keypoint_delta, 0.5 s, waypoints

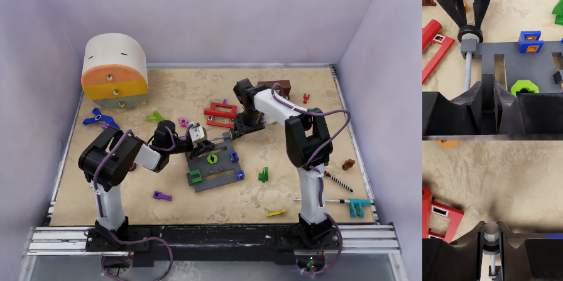R 110 931 553, 1 100 8, 27 8 -96, 18. L -2 910 488, 93 25 28, 27 7 -96, 14. Camera 966, 0 87 49, 100 0 0

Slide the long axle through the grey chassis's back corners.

R496502502501502479491498513 L500500499504501489496499515
